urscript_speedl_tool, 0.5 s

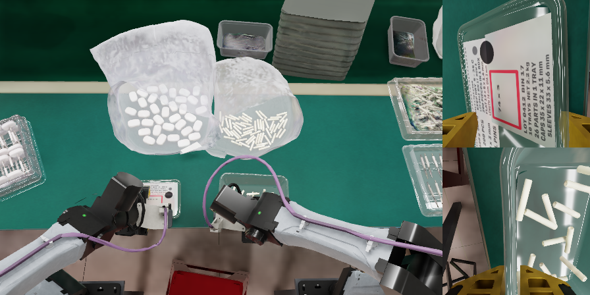R 110 817 174, 7 96 28, 3 -28 96, 7. L -161 831 199, 28 88 37, -2 39 -92, 59. Camera 869, 3 91 40, 100 -3 0

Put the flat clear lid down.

speedl(in_tool([-0.006, 0.001, 0.028, 0.01, 0.00, -0.01]), a=5) # right
rq_move(255) # right
speedl(in_tool([0.005, 0.026, -0.007, 0.00, 0.01, 0.00]), a=5) # left
rq_move(90) # left
